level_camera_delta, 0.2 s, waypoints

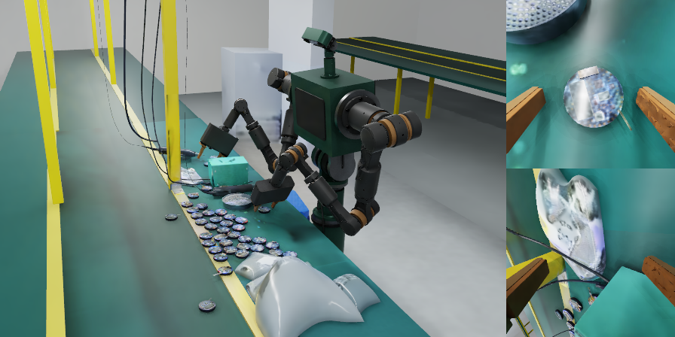R -200 750 2165, -52 83 -19, 79 55 27, 72. L 43 811 1801, -25 83 49, 89 0 45, 66. Camera 832, 0 34 94, 100 0 0

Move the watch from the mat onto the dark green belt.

R500500502500500500499 L500502502501500500501
